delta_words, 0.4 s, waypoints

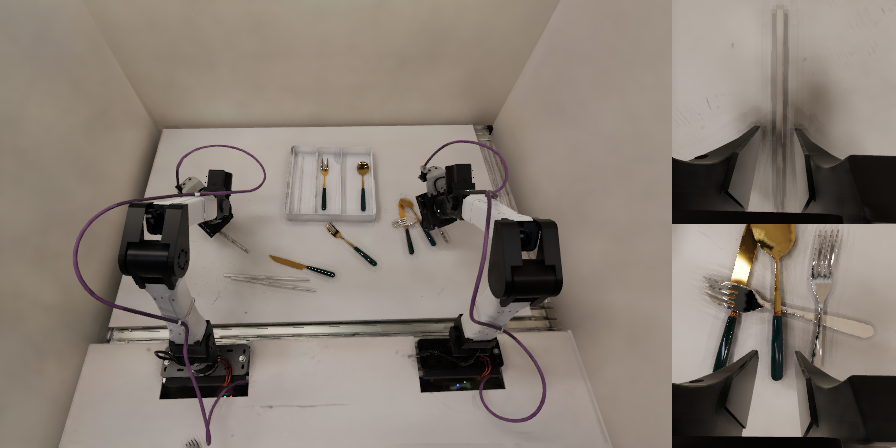R 275 896 552, -22 85 48, 91 1 41, 35. L -350 933 555, -49 79 36, 59 0 81, 30. Camera 954, 1 86 52, 100 -1 0

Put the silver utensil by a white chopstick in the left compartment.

R right 0 tipaway 0 close 6 L right 1 down 4 away 2 cw 1 close 30
